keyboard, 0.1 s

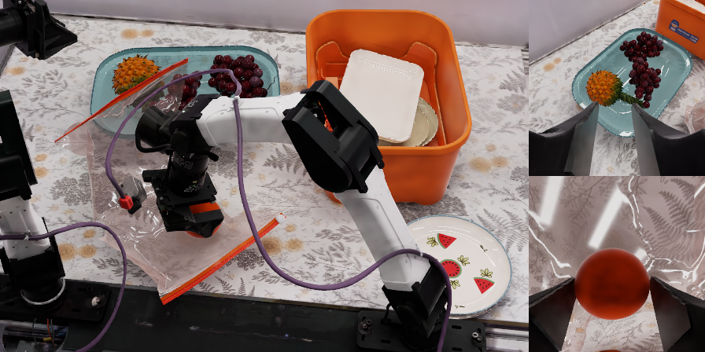R -122 1108 898, -23 97 -3, -38 -6 92, 78. L -335 855 1101, 73 19 66, 67 -2 -74, 34. Camera 1145, 0 74 67, 100 0 0

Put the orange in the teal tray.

R> x42 L> x1
